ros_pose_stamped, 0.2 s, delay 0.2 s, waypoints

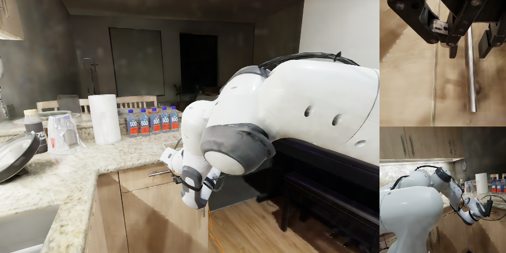R 803 136 -85, 82 -8 -57, 57 -3 82, 36. Camera 9 418 356, 87 -42 -25, -44 -90 -3
pose: {position: {x: 0.8028, y: 0.1357, z: -0.0849}, orientation: {x: 0.648, y: 0.604, z: 0.308, w: 0.349}}
gripper: {position: 0.0355}

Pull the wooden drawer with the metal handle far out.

pose: {position: {x: 0.8010, y: 0.1322, z: -0.0842}, orientation: {x: 0.651, y: 0.596, z: 0.317, w: 0.347}}
gripper: {position: 0.0360}
